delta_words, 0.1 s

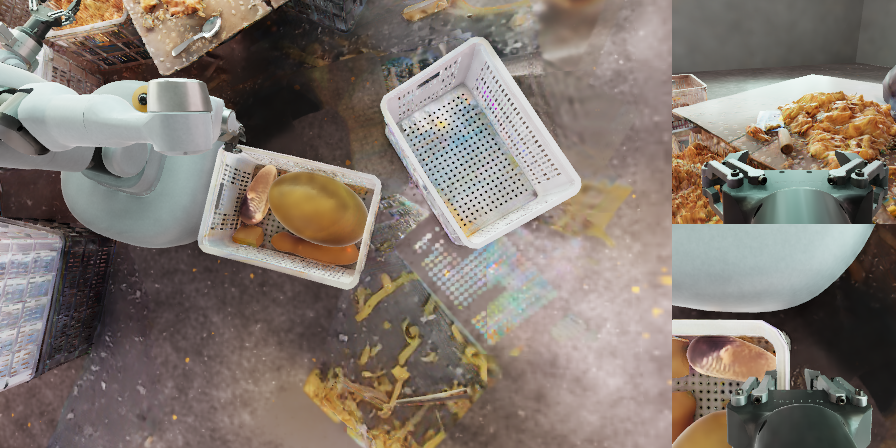R -470 1172 289, -10 99 -2, 24 5 97, 33. L -951 999 727, 39 28 88, 92 0 -40, 102. Camera 1438, -14 99 3, 99 14 0

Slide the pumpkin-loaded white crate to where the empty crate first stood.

R left 3 up 2 near 32 tipnear 3 close 2
